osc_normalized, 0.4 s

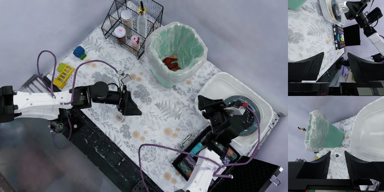R 495 -184 200, 73 59 -36, 21 -68 -70, 51. L 270 19 193, 59 -75 -30, -20 -50 84, 84. Camera 188 -95 963, 18 16 -97, 66 -75 0

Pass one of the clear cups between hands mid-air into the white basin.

[0.302, -0.141, -0.048, -0.452, -0.119, -0.019, 0.16, -0.144, 0.114, -0.052, 0.378, -0.087, -0.181, -0.83]
